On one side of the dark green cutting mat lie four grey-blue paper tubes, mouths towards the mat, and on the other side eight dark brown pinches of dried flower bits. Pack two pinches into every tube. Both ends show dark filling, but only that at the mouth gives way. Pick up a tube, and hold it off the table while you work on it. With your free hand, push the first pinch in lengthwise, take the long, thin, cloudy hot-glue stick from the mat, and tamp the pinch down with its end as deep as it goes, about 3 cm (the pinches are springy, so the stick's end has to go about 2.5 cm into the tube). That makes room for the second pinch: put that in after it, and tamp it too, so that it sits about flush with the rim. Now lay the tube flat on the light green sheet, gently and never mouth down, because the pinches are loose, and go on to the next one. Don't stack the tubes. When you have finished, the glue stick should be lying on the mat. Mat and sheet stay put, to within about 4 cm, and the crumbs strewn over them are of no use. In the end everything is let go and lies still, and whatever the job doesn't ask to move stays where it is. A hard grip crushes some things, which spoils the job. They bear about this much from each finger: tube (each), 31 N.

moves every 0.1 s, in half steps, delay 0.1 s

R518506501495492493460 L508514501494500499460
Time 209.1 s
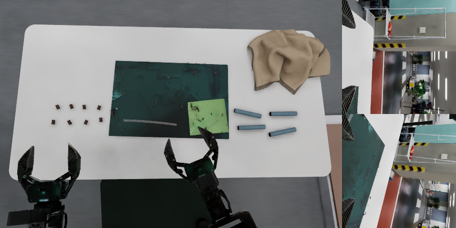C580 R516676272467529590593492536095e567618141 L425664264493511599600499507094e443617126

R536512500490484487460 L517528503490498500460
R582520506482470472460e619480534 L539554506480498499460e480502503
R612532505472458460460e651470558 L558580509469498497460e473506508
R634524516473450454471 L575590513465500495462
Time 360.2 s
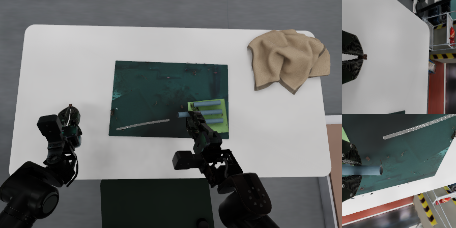C580 R526694284472560575523428565018e587621170 L426703291488563577599506511005e402617174

L625464487485568508500
L622460491487568508500
L620460492487566510500e492480554
L622460491487566510500e506486564
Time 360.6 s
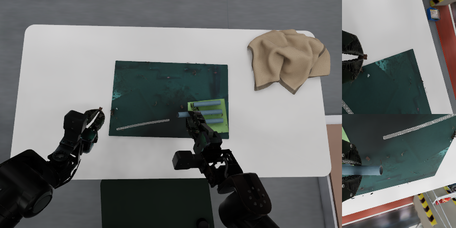C580 R526694284472560575523428565018e587621170 L452697287520572566591510461005e396611182

L626460493489564508500
L624460493489564508500
L624460491487566508500
L620462494487566510500
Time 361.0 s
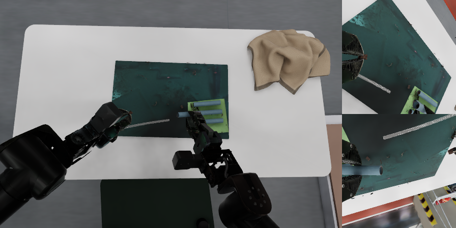C580 R526694284472560575523428565018e587621170 L478691282544580541562507421005e400607198

L619464496489564510500
L607472500491554507500
L591482502493544507500
L563496504497526507500
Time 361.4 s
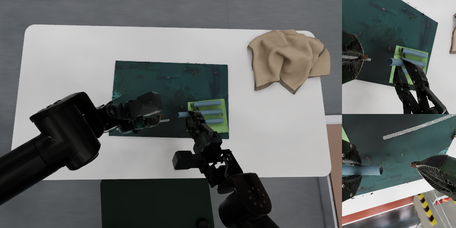C580 R526694284472560575523428565018e587621170 L504685279551585509518499402005e413601219

L542504508501510504500
L521510503e525508504
L514508502
L506504501
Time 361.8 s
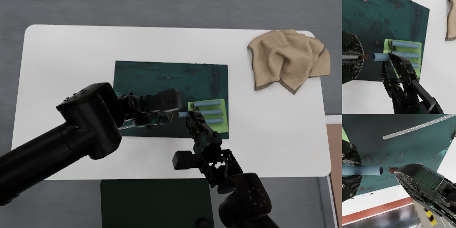C580 R526694284472560575523428565018e587621170 L510686281550586507514500401005e420599223

hold
hold
hold
L508502501
L516506500
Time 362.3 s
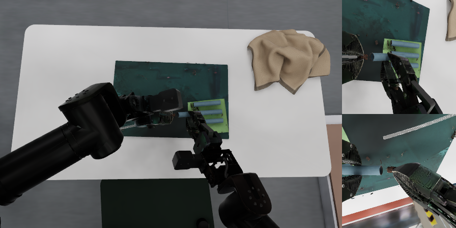C580 R526694284472560575523428565018e587621170 L511686281550586507514500401005e422600223

L520508499
L518510501
L516510502
L514510500
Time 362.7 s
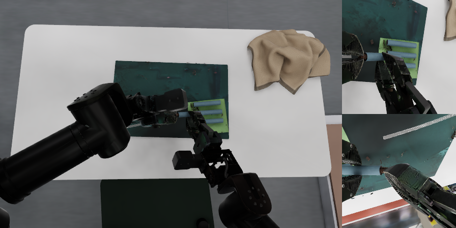C580 R526694284472560575523428565018e587621170 L515688281551586507514500401005e425601224

L506506499
hold
hold
hold
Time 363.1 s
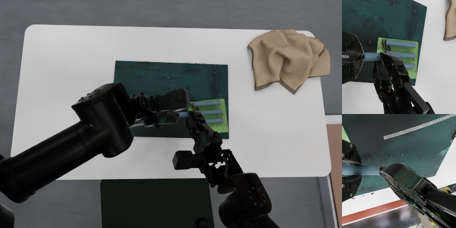C580 R526694284472560575523428565018e587621170 L516688281550586507514500401005e426601224

L500502498500500500517
L500502498500500500517
L500500500500500500513
L500500500500500500506
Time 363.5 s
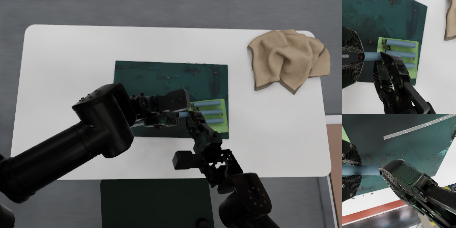C580 R526694284472560575523428565018e587621170 L516689281550586507514500401019e426601224

L496498501
L490494500
L473490498
L461488496
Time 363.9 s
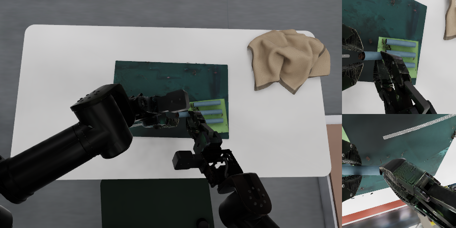C580 R526694284472560575523428565018e587621170 L515688280551586507514500401021e424601223

L447498496499498496500
L441510495501500492500
L434542492502498486500
L438564493501498480500
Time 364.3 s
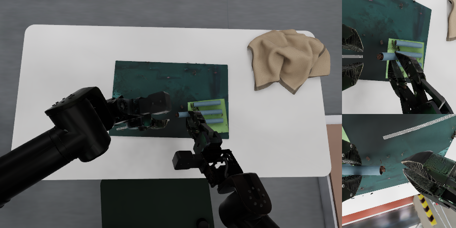C580 R526694284472560575523428565018e587621170 L505688280555583508513501401021e416601219

L438580491499498480500
L442582493501496480500
L457562495500496486500
L469546493499498492500
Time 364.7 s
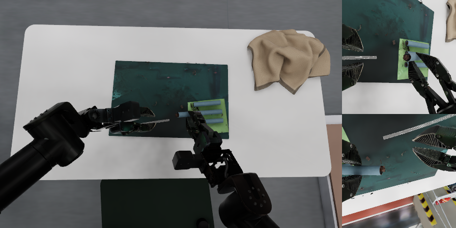C580 R526694284472560575523428565018e587621170 L493704278568573510514500401021e412607212

L494514501
L494508501
hold
hold
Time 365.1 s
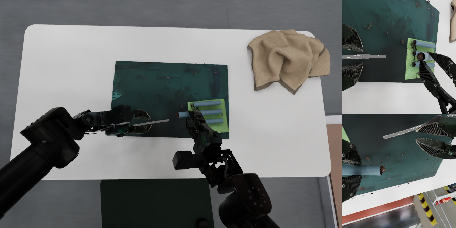C580 R526694284472560575523428565018e587621170 L493706278570571510514500401021e414609210

L502508502
L504516501
L506526499
L506532499
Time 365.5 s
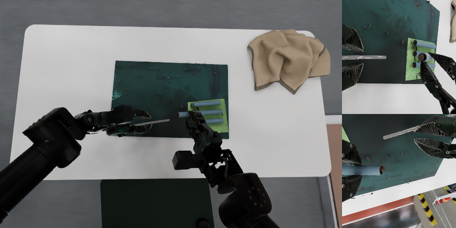C580 R526694284472560575523428565018e587621170 L493708279570571510514500401021e416609211

L506526497
L504518497
L502510498
L502504498
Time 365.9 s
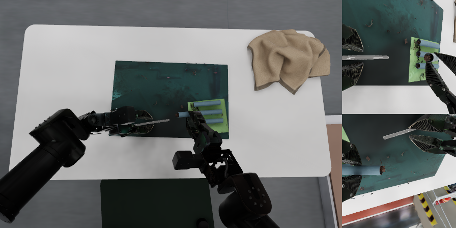C580 R526694284472560575523428565018e587621170 L495712279570571510514500401021e421611211

hold
hold
L500502498500498500478
L500502498500498500478
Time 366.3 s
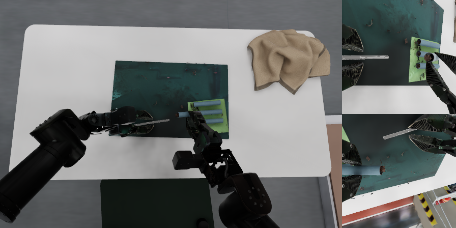C580 R526694284472560575523428565018e587621170 L495712279570571510514500401014e421611212

L498502498498500500486
L496502501498500500494
L496500503500498500494
L498500502500498500494
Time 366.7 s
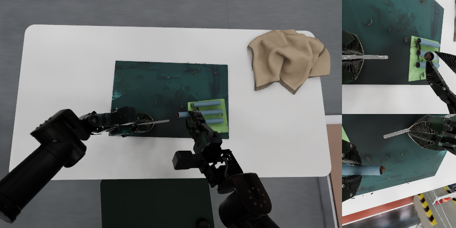C580 R526694284472560575523428565018e587621170 L495712278570571510514500401006e421611211

L498494500
L498490500
L500468500500500502494
L502450502
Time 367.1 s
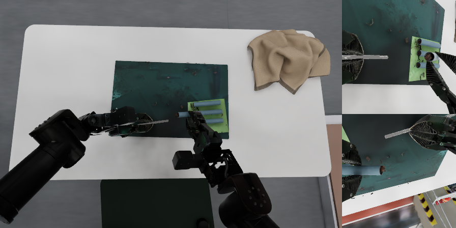C580 R526694284472560575523428565018e587621170 L494711278569572510515499401006e418610211

L507424505500502512494
L507410503498502525494
L521390507499504531494
L523392505498504537494
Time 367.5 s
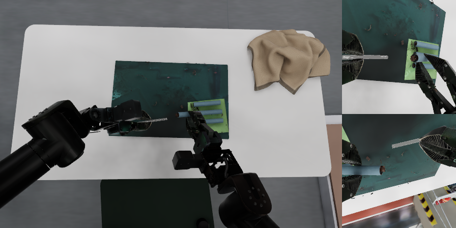C580 R526694284472560575523428565018e587621170 L493698278557581508516498401006e410604214

L527404506499506533494
L533416505500506528494
L523454503499504518494
L525474504501504506494
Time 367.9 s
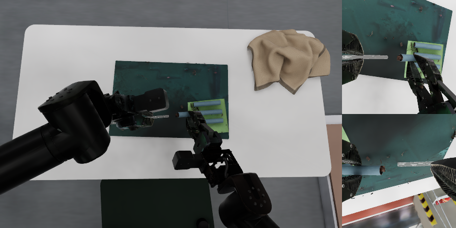C580 R526694284472560575523428565018e587621170 L496681279537593506515500401006e414595224

L506496501e512504502
L506498499
L506498497
L506498499
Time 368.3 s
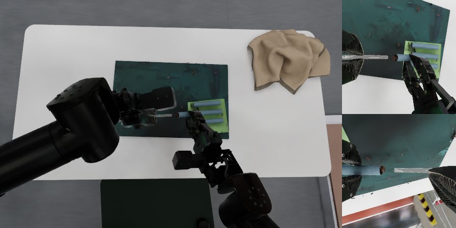C580 R526694284472560575523428565018e587621170 L497680279535594506515500401006e417594226

L506498499
L504498499
hold
hold
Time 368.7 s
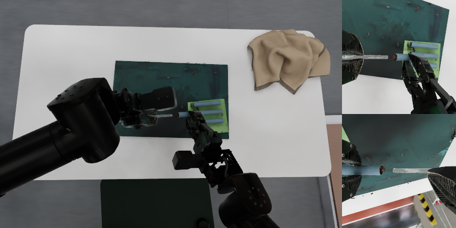C580 R526694284472560575523428565018e587621170 L498680279535594505514500401006e418594226

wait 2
L506506501
L512512500
L520516501
L523518503
L525518502
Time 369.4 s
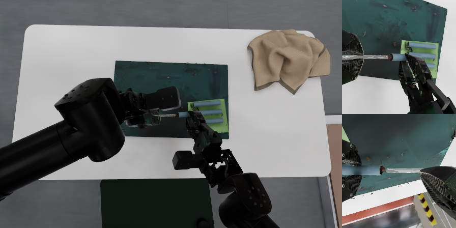C580 R526694284472560575523428565018e587621170 L501681279535593506514500401006e420595226

L525516502
L518512501
L512510500
L504506499
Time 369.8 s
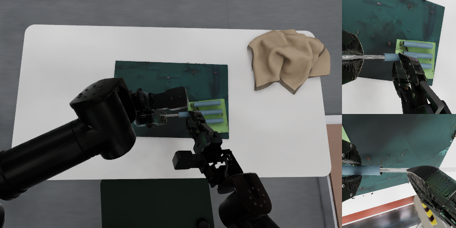C580 R526694284473560575523428565018e587621170 L505684280535593505514500401006e425596227

L504504497
L504502497
L504502497
L504502497
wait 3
L490496498
L477490495
L469486493
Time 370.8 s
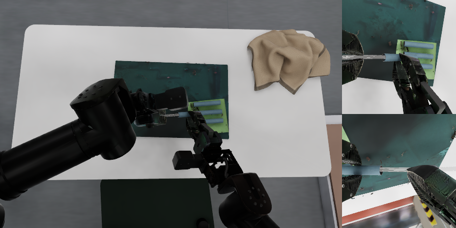C580 R525694284472559575523428565018e587621170 L504684280535593506514501401006e424596227

R506504501 L465484495
R514508496493500493500 L469494499500500498494
R519510491486500490500 L478504501499500494494
R530508485473498482500 L482540499501498480494
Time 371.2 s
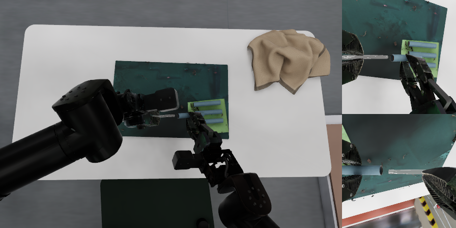C580 R526695283473563573521430568018e588620171 L499682279537593505513501401006e418596224

R543514477462494474500 L479570497503498465494
R546508483461492470500 L464600491502496461494
R548510481459494468500 L469606495504496459494
R546510483457494470500 L472596492499496470494
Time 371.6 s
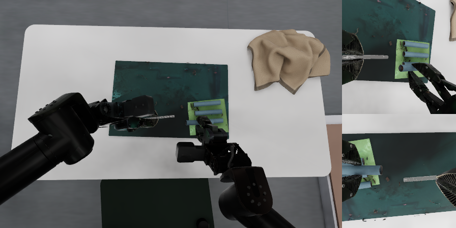C580 R535700276486586549506451587018e591619180 L498694280561579509512502401006e412603215

R550512482457492468500 L474584492497496482494
R549512490465494471500 L494556499500498490494
R538514494472496476500 L492546499
R524522498482498487500 L494528501
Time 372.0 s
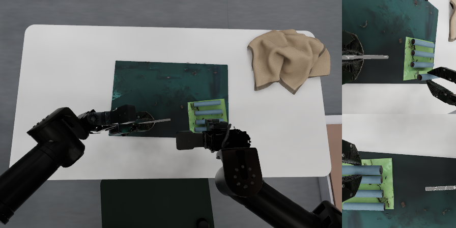C580 R545704270505598517494483598018e590617195 L496709278570570510513500401006e418611211

R511526504493500493500 L496518501
R508530501 L496510501
R502530500 L498504500
R504522499
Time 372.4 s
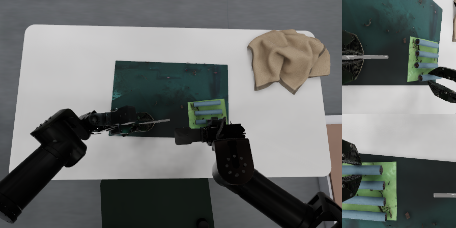C580 R546709271508599515493486599018e587618199 L495711279570571510514500401006e421611211

R504516497
R504508499
R502504500
hold
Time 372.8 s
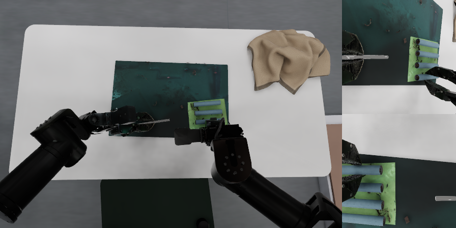C580 R546711270508599514493486599018e586618199 L495712279570571510514500401006e421611211

hold
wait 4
R502500500500500500514 L500500500500500502516
L500500500500500502516
L498498500500500500513
